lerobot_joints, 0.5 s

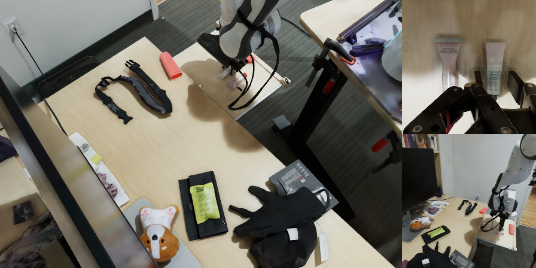R joints -16 49 -16 -120 48 163 93, 401 -326 -52, 0 0 -100, 25 -97 0, 36. Camera 808 257 832, -20 -40 -89, -89 46 0
{"j1.pos": -16.4, "j2.pos": 48.7, "j3.pos": -15.9, "j4.pos": -120.4, "j5.pos": 47.8, "j6.pos": 162.8, "j7.pos": 93.0, "grip.pos": 41}

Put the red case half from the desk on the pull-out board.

{"j1.pos": -15.5, "j2.pos": 48.8, "j3.pos": -16.8, "j4.pos": -120.4, "j5.pos": 47.1, "j6.pos": 162.1, "j7.pos": 94.0, "grip.pos": 41}
